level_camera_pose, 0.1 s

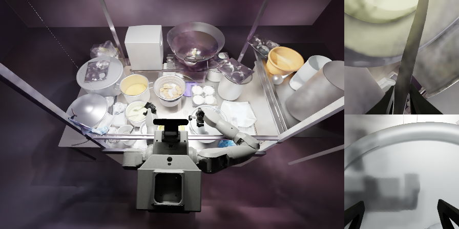R 225 1318 646, -1 100 2, 2 -2 100, 89. L -278 1361 879, -31 62 73, -76 -61 20, 19. Camera 1553, -2 87 49, 100 2 0
R556830412499600502502498600089 L431840470469562573424439520019

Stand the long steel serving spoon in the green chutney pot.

R556830411499600502502498600090 L431841472470562573422440520000
